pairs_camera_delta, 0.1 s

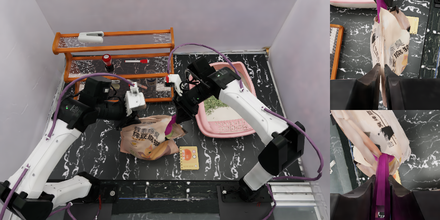R 48 27 815, -70 46 55, 21 -60 77, 21. L -92 32 763, 80 11 59, 20 88 -44, 7. Camera 934, -1 -51 -86

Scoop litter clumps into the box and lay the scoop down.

R: position x=+2 y=+3 z=-1 rotation rx=-0.8 ry=+0.9 rz=-0.2 grip=-21 | L: position x=-4 y=+4 z=+10 rotation rx=-1.0 ry=-1.9 rz=+0.4 grip=-7
